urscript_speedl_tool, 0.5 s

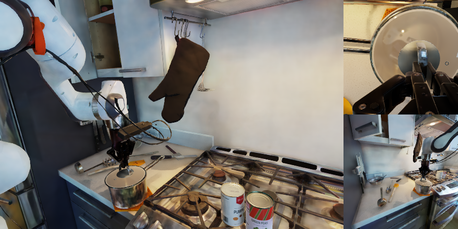R -231 396 752, -1 100 0, -59 0 -81, 13. Camera 564, -2 26 97, 100 8 0

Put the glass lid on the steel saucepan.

speedl(in_tool([0.000, 0.000, 0.000, -0.01, 0.01, 0.00]), a=5)
rq_move(127)
